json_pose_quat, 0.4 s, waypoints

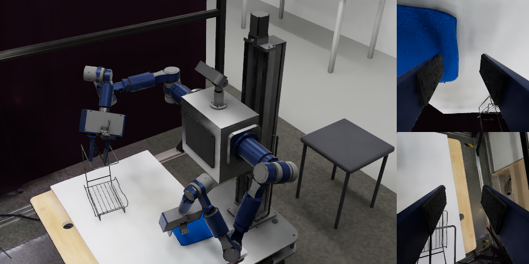R 556 -50 355, 42 41 -81, 91 -13 40, 46. L 362 160 61, -1 -39 -92, 100 -6 2, 46. Base. Head 0 48. Camera 985 1291 1402, -45 -69 -56, -84 54 0
{"right": {"position": [0.556, -0.050, 0.355], "rotation": [0.003, -0.687, -0.659, -0.305], "gripper": 0.046}, "left": {"position": [0.362, 0.160, 0.061], "rotation": [0.145, 0.716, 0.669, -0.140], "gripper": 0.046}, "base": [0.000, 0.000, 0.000], "head": [0.000, 0.837]}

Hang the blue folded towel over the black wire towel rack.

{"right": {"rotation": [0.003, -0.687, -0.660, -0.306]}, "left": {"position": [0.348, 0.167, 0.050], "rotation": [0.131, 0.718, 0.669, -0.143], "gripper": 0.047}, "head": [0.000, 0.835]}
